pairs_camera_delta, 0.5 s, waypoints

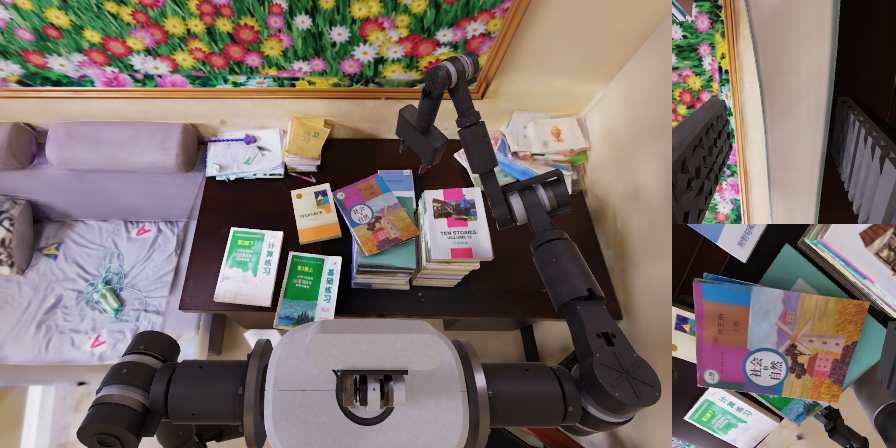R 217 -182 1030, 1 43 90, 57 74 -36, 80. L -119 374 1290, 13 -90 41, 0 41 91, 40. Camera 1342, -1 -43 -91

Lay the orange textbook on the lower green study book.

R: position x=+0 y=+0 z=+0 rotation rx=-0.2 ry=+0.0 rz=+0.0 | L: position x=-5 y=+15 z=-52 rotation rx=-0.5 ry=+0.4 rz=+0.2 grip=-1
